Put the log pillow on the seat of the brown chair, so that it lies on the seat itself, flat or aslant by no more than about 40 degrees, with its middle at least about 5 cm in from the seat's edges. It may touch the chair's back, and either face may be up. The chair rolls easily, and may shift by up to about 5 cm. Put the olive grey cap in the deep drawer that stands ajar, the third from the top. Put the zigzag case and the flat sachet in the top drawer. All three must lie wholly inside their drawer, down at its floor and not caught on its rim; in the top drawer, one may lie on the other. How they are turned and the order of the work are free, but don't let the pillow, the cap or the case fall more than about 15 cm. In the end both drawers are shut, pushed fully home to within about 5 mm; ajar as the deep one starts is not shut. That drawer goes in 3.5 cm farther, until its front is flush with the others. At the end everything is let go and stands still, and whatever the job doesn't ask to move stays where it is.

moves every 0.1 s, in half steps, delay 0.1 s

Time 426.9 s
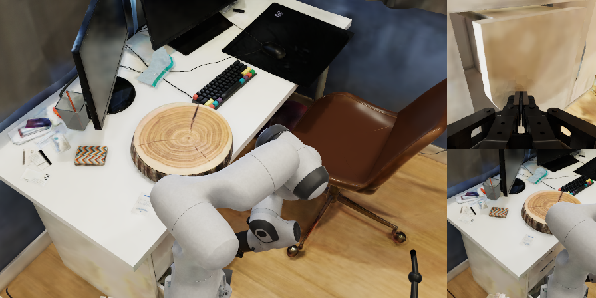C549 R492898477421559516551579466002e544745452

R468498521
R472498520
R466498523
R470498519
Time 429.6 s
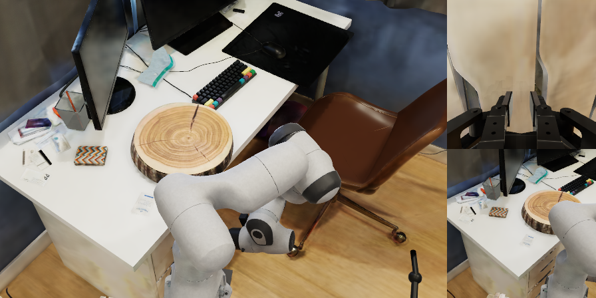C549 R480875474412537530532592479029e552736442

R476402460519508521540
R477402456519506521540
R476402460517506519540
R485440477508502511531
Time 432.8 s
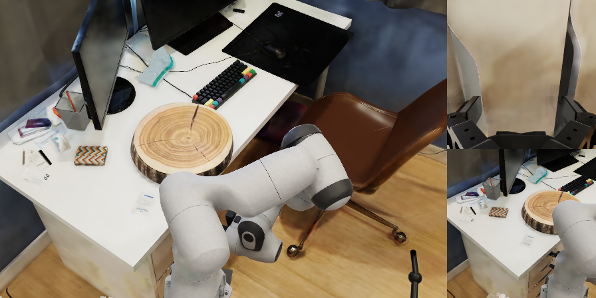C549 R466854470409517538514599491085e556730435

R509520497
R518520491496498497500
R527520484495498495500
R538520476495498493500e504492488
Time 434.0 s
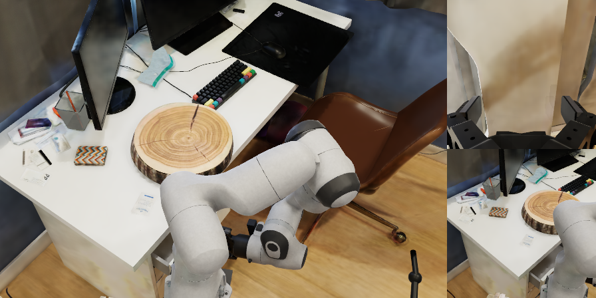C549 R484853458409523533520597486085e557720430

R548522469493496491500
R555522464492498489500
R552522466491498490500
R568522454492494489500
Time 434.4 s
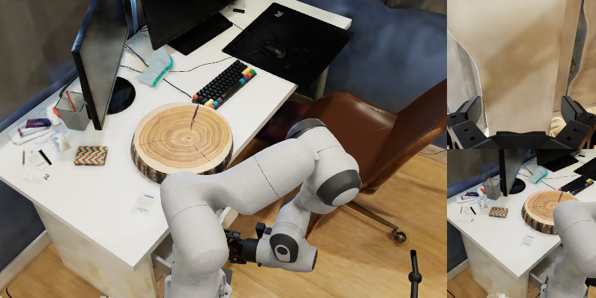C549 R493853452409527530523596484085e557717429

R579522448492496489500
R550522468493498491500
R543522471493498491500
R550522468491496490500
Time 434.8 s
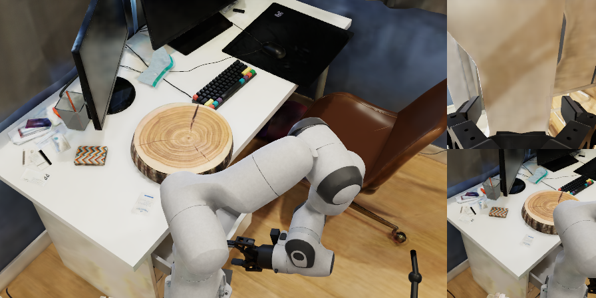C549 R503853445409531528527595482085e557714427

R564522458490496488500
R566522458492498489500
R543522473493498491500
R527524482495498493500
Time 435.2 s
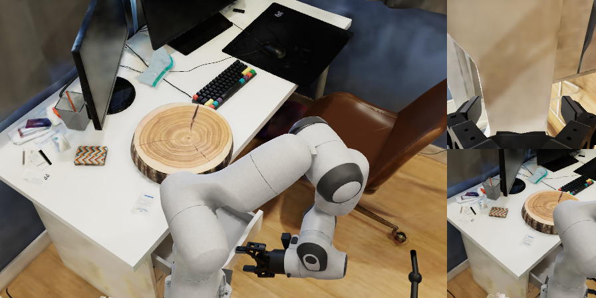C549 R513853438410535524531593479085e557711426

R516508490495498493500
R513492492497500493500
R524464490488496484500
R532436489479494478500
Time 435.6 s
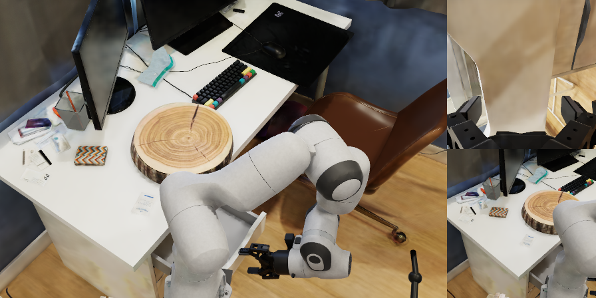C549 R516852437411539523534591477085e554707427

R535402496476490474500
R527388507476490474500
R520386511476492476500
R516388515476492476500
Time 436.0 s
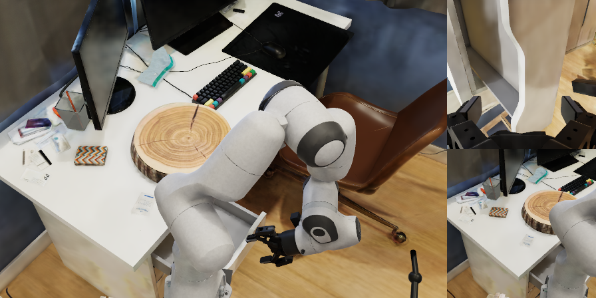C549 R523833438419557510551579466085e540683429

R507434507486496486500
R500480500495500495500
R498516488
R503512494
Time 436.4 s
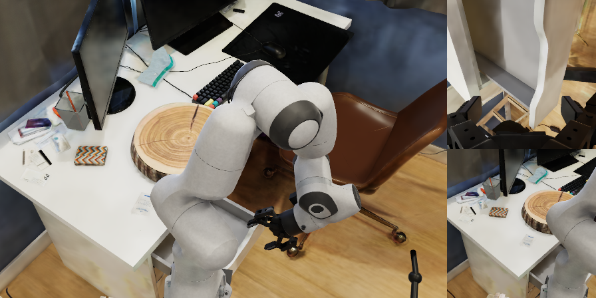C549 R524822438424564502558571460085e526669427

R503498507
R499496504
hold
hold
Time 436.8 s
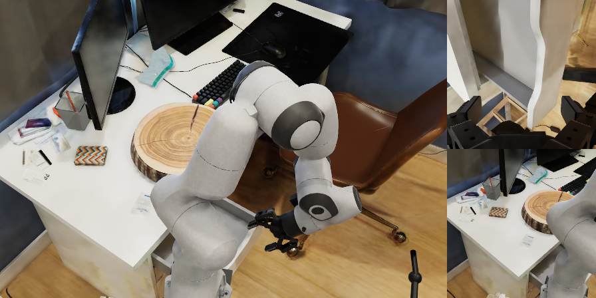C549 R524821439424565502558571460085e526670427

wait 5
R500500502e500502502
R497502506496496499500e495500507
R492502511490494496500e488498512
R489502516485492491500e479494517
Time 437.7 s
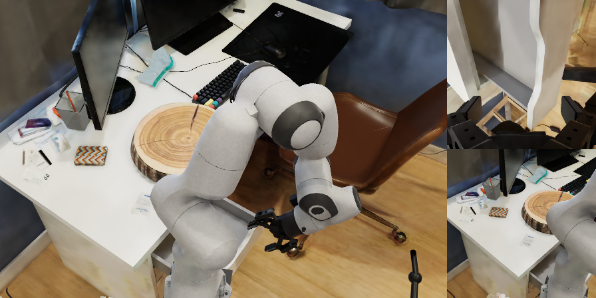C549 R524822440424565499560569459085e525670428

R484500522484492489500e469488517
R480498523482490487500e463486518
R477498527481488483500e458484519
R474498532479488478500e452484520
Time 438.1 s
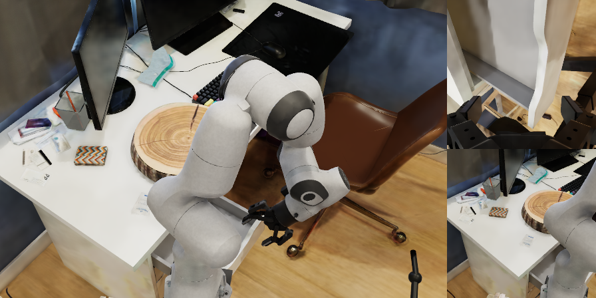C549 R521822444430570488567560456085e520669432

R469496538480488476500e446482518
R465496541480488472500e442482517
R460498544483488469500e441484513
R454494547487488467500e436482508
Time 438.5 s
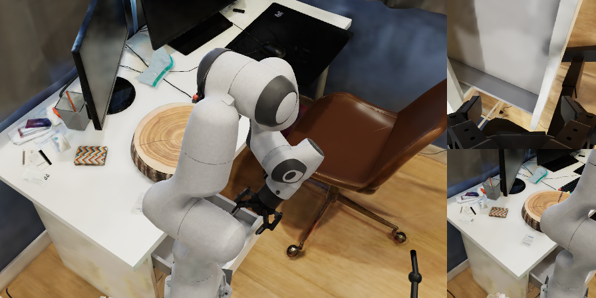C549 R513822454448580470582537456085e508665436

R447492548489490466500e435482501
R443490549493492466500e436482498
R435490550500492465500e437482492
R427488549504492466500e437482486
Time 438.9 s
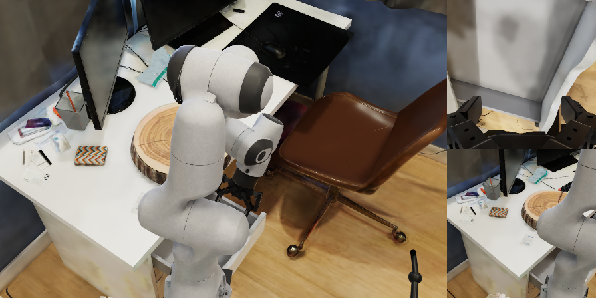C549 R503821464467587464590517460085e496662437

R420486544507492469500e441482478
R412484540511494471500e445484475
R409482536516496474500e450484470
R404480529518496479500e455486466
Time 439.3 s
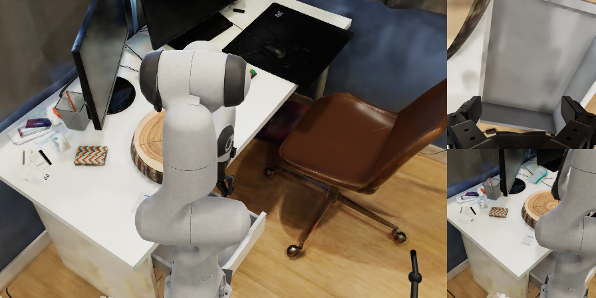C549 R485818474488594469594500465085e485659434

R399480520519498483500e461486465
R400480514520498487500e467488466
R402480506520498491500e471490465
R405480499519498493500e477490466
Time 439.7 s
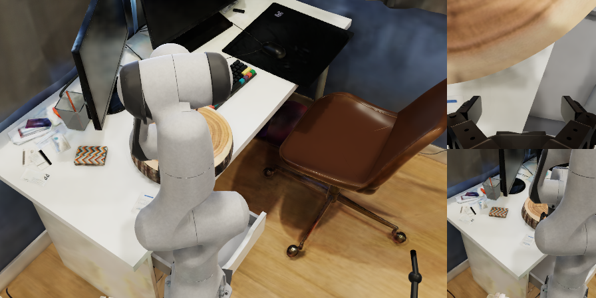C549 R464814478499598482594494467085e476657427

R412480494517498497500e483492469
R421482489516500499500e489492470
R429482486514500500500e492494472
R437484486512498502500e494494477
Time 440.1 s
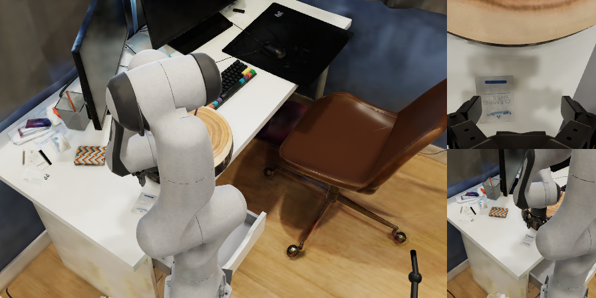C549 R444810477501600495595497468085e472655421

R454488484508500503500e497496481
R469490489506500503500e500496486
R483494493e502498490
R492496497e501498494
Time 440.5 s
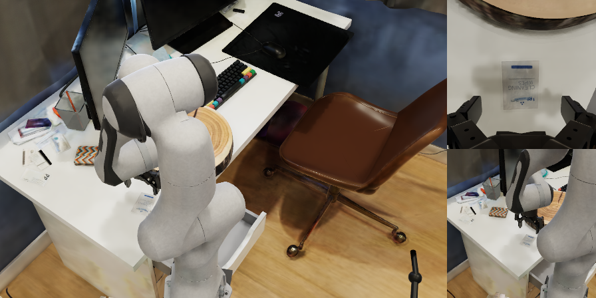C549 R436809474500600499595500468085e471655418

hold
hold
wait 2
R502512500502500500489
R502526498502500500489
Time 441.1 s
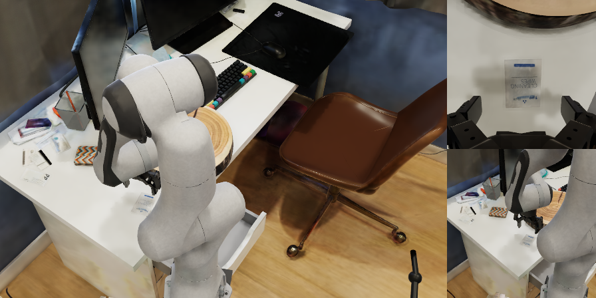C549 R436809474500600500595500468083e470655420

R502540500502500498492
R502540502
R499534504
R500534502
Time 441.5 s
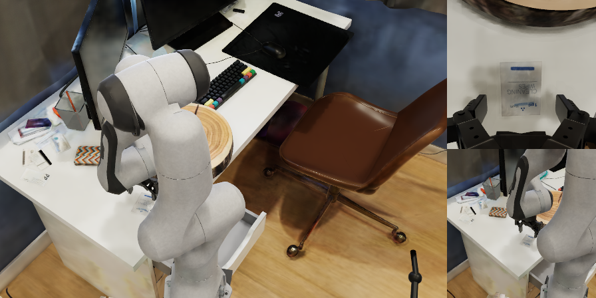C549 R437815474501600500595500468074e467658425

R500536500
R500538502
R499530504
R497522504
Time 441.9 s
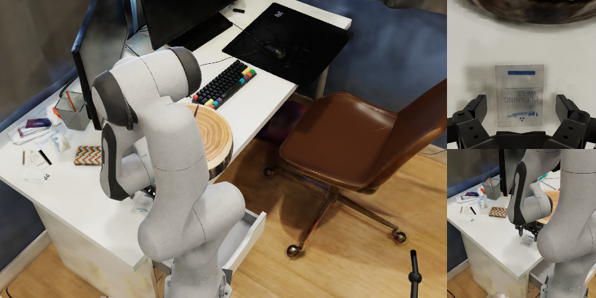C549 R437823474501600500595500468074e462662433

R498516502
R498514500
R500512502
R500508502
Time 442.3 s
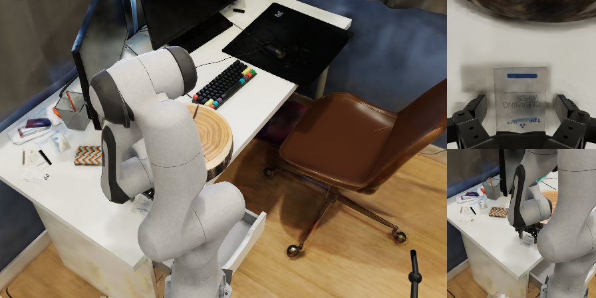C549 R437826474500600500595500468074e460664435

R500504502500500500460
R500502500500500500460
R500502502500500500460
R502504500500500500460
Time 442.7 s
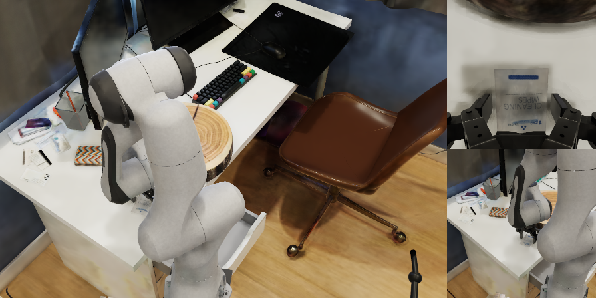C549 R437825474500600501595500468059e460664436

R500494498500500500460
R500484498500500500460
R500460498500500500460
R500442498500498500460
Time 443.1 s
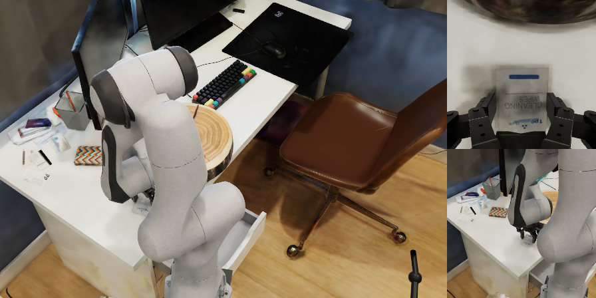C549 R437822474500600501595500468054e462662432

R500460498
R500488498
R500510498
R500506502
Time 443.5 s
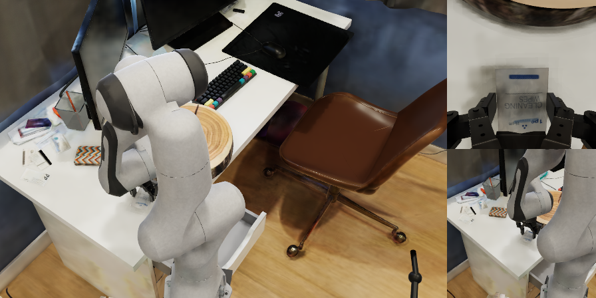C549 R437817474500600501595500469054e466658426

hold
hold
hold
hold
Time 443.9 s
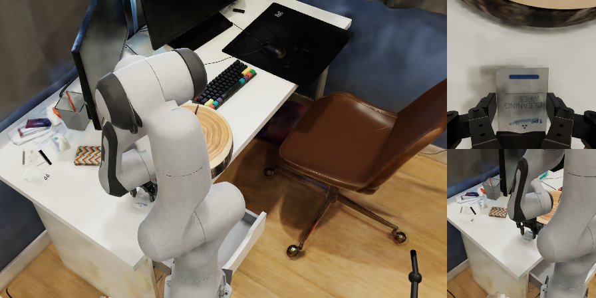C549 R437817474500600501595500469054e467658425

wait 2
R500458500
R500416500
R531404495496510501490
R561430488494520501490
R581480491492522501490
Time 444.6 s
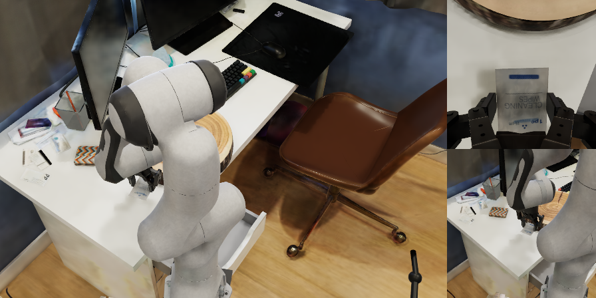C549 R443801473499600499592500462054e477653410

R574498496494522501490
R562504494494520501490
R564502494496520501490
R568500493493522503490
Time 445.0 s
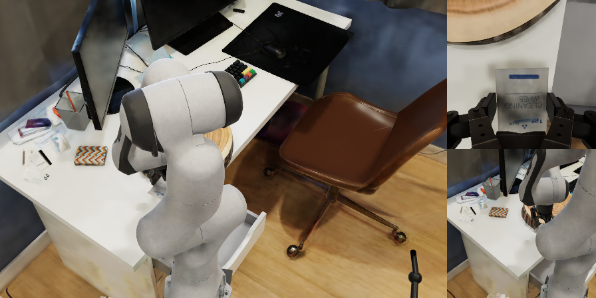C549 R455801473499600495586499449054e482652405

R568500493493520503490
R568502495494518501490
R566500495496520501490
R564502492496520501490
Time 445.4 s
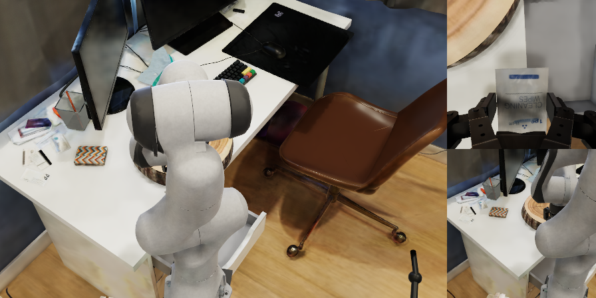C549 R471802471496599491576497435054e486652403

R568502493494520501490
R568504493494522501490
R567504497494520501490
R564518494494518501490
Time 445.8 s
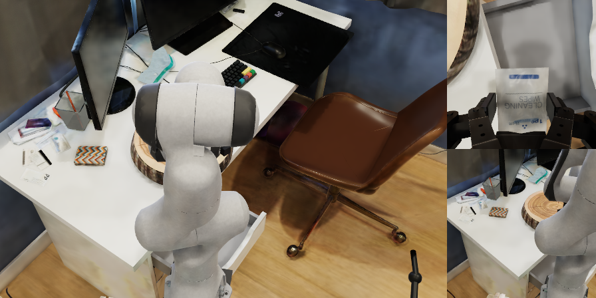C549 R485802470493599488565496424054e488652403

R560530494494518501490
R556534495494518501490
R541546497498512500490
R525560496498508500490
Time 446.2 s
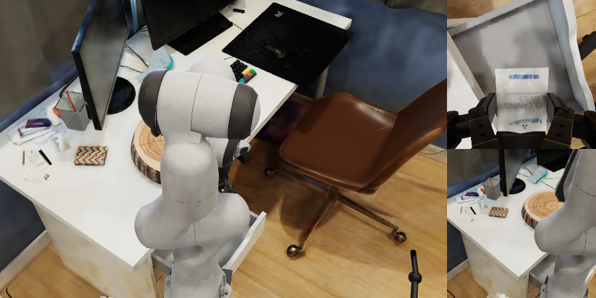C549 R495808468490598485556493417054e488653413

R517568493498506500490
R509570495
R500566502
R494568497
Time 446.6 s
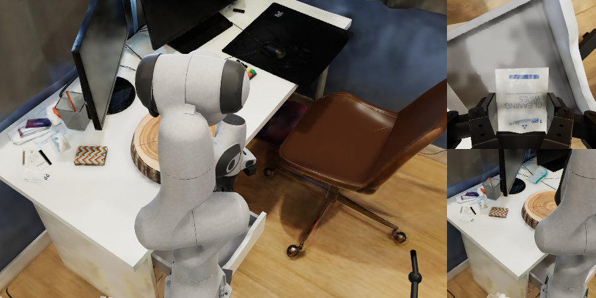C549 R497820467490598484553492416054e485658429

R499570496
R498568500
R498566498
R497572495
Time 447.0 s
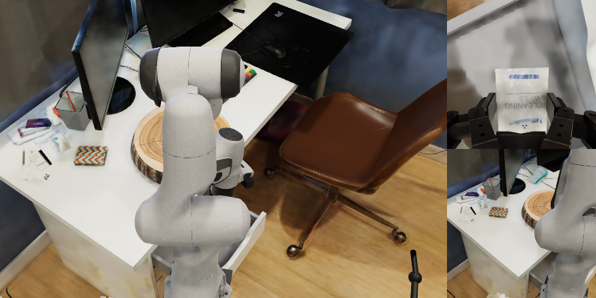C549 R496836465490598484554492416054e486669449

R496570497
R498564498
R502540498
R500530500
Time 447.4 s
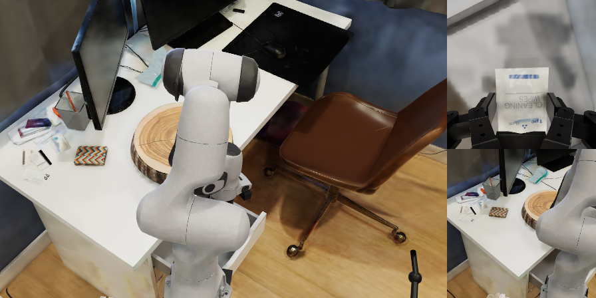C549 R496848464490598484553492416054e494681461

R496528499
R496534497
R503532496
R504520501
